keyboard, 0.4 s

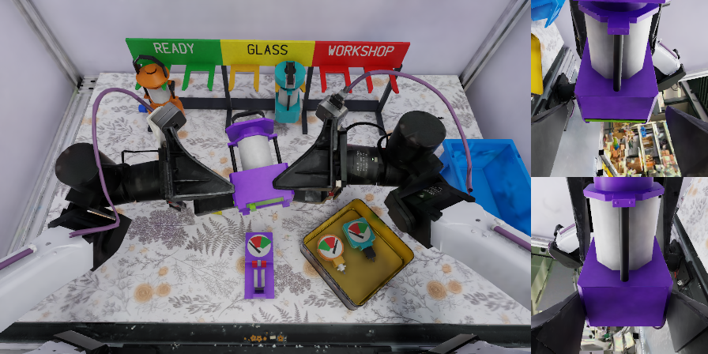R 25 421 230, -100 1 6, 3 96 27, 68. L -51 425 221, 99 -8 15, -4 -97 -25, 95. Camera 708, 0 87 50, 100 -1 0

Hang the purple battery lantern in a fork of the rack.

R> x40 L> d12 r1 w2
